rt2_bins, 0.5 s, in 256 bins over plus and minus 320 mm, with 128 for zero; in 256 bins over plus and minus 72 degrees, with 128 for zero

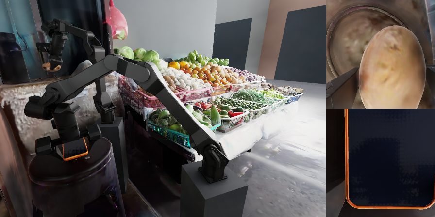R -248 95 15, 9 24 -97, 97 -25 3, 75. L -125 662 301, -23 52 -82, 23 85 47, 58. Camera -388 -464 343, 70 64 -32, 67 -74 -1

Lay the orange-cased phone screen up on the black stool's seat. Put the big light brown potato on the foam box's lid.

0 128 128 123 128 128 128 64 125 136 113 125 128 128 114
